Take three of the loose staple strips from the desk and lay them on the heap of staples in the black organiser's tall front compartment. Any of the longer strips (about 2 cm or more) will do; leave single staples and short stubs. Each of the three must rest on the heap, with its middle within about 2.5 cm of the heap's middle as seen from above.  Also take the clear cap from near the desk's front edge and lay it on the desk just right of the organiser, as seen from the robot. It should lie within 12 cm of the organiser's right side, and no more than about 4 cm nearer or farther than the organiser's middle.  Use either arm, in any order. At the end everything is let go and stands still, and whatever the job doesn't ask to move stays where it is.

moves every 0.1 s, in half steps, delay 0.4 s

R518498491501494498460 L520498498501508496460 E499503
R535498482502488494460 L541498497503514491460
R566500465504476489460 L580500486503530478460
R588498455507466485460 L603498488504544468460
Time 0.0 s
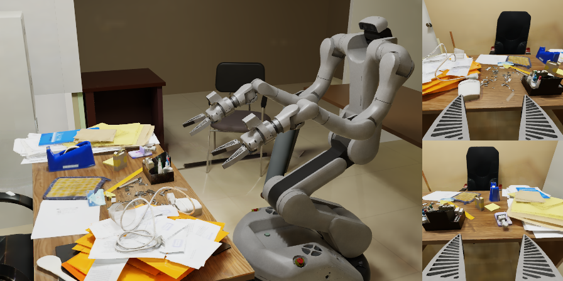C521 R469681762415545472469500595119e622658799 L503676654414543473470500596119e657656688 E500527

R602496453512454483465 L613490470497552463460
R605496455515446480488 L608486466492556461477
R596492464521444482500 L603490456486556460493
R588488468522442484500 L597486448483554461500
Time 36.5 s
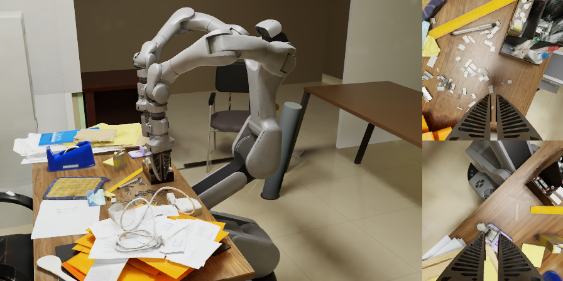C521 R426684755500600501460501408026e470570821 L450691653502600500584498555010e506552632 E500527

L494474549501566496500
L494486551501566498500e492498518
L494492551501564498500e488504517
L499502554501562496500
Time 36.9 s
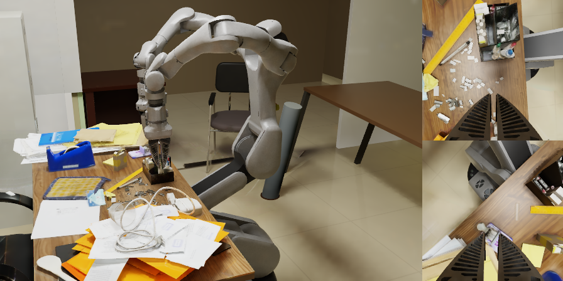C521 R426684755500600501460501408026e470570821 L450681659505600500599495512010e508545636 E500527

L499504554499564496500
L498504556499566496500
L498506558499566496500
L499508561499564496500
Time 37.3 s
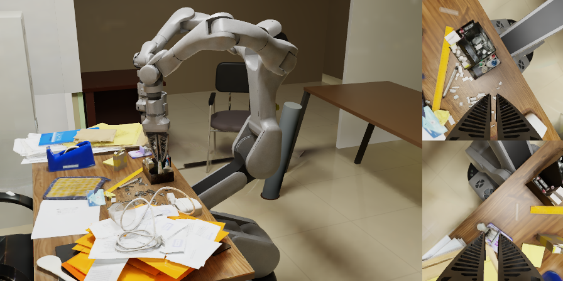C521 R426684755500600501460501408026e470570821 L448679667506600498596494473010e506544640 E500527

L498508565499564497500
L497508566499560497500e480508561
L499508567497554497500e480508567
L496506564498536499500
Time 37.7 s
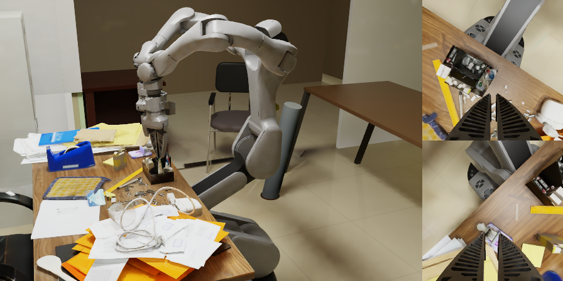C521 R426684755500600501460501408026e470570821 L447680679506600493570491429010e501546649 E500527

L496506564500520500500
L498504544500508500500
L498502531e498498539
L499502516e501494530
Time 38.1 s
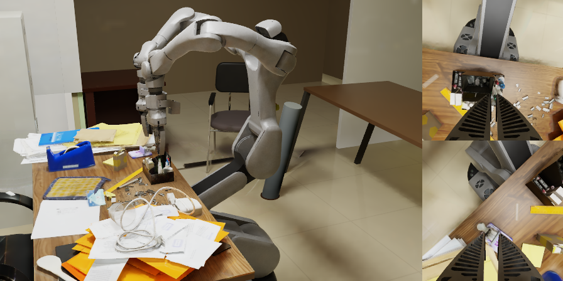C521 R426684755500600501460501408026e470570821 L446682691504599490541489409010e497548658 E500527

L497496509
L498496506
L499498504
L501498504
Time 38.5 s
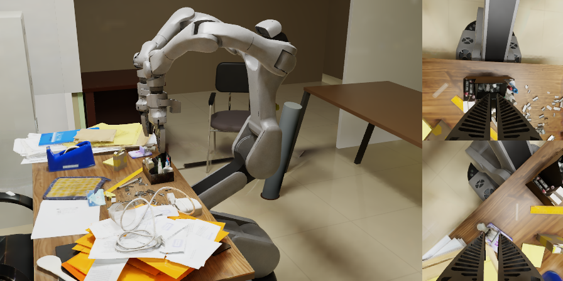C521 R426684755500600501460501408026e470570821 L446683697504599489537488408010e496549664 E500527

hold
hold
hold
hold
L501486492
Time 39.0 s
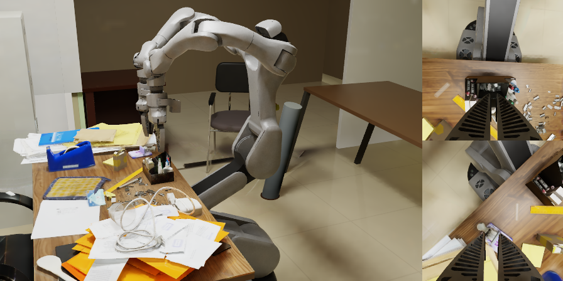C521 R426684755500600501460501408027e470570821 L445682698504599489537489408010e497549665 E500527

L500472481
L503476440
L508488406
L505494409502472501500e519476454
L504496430504444501500e521478463
L495496446501432504500
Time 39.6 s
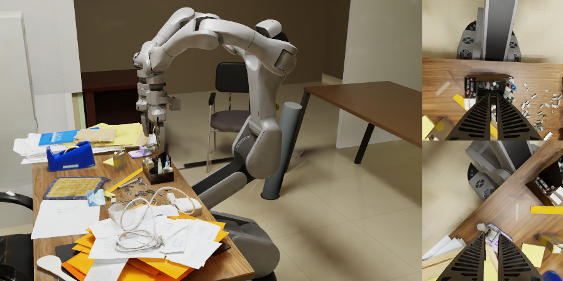C521 R426684755500600501460501408027e470570821 L446679693504599490537489408010e498546662 E500527

L497498453501428504500
L497498457501426504511
L497498457501426504511
L499498460501428504507
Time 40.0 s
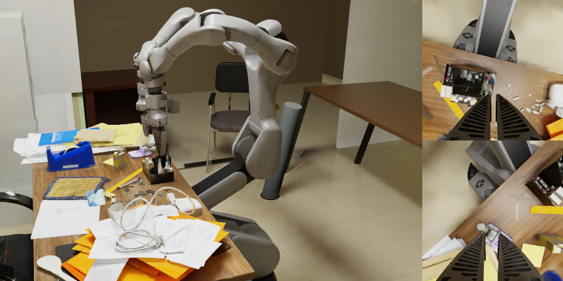C521 R426684755500600501460501408027e470570821 L448679678507600493563490423010e502542654 E500527

L499498460499428504500
L499500458498426506500
L501502458498426506500e513506460
L503504459499428504500e510514457
